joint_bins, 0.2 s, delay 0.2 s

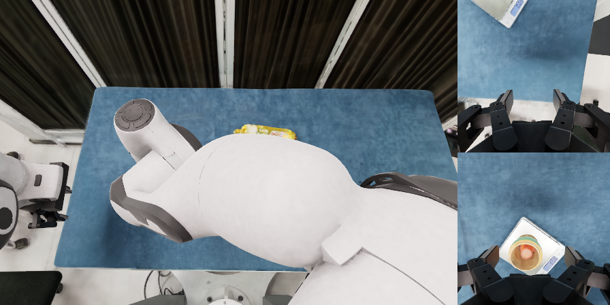R joints 28 20 15 -124 -6 144 90, 417 138 109, 0 3 -100, -100 -3 0, 85. L joints 5 -25 17 -164 10 141 55, 327 367 176, 2 -1 -100, -100 -5 -1, 54. Camera 176 -30 851, 38 0 -92, 0 -100 0

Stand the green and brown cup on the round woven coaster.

129 131 128 132 127 127 130 255 129 129 130 130 128 127 130 161
